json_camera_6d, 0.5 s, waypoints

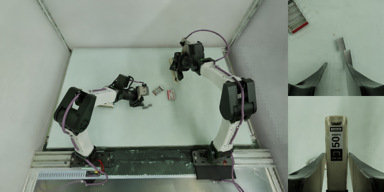R 178 -169 931, -43 -24 87, 90 -11 42, 38. L -7 35 923, 82 21 54, 7 88 -46, 28. Camera 867, -1 -48 -88
{"right": {"position": [0.178, -0.169, 0.931], "rotation": [0.011, -0.964, -0.265, 0.901, -0.106, 0.422], "gripper": 0.038}, "left": {"position": [-0.007, 0.035, 0.923], "rotation": [0.572, -0.419, -0.705, 0.075, 0.883, -0.464], "gripper": 0.028}}

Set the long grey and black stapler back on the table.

{"right": {"position": [0.242, -0.166, 0.976], "rotation": [-0.328, -0.938, -0.108, 0.888, -0.346, 0.304], "gripper": 0.000}, "left": {"position": [-0.005, 0.048, 0.921], "rotation": [0.573, -0.396, -0.717, 0.006, 0.877, -0.480], "gripper": 0.029}}
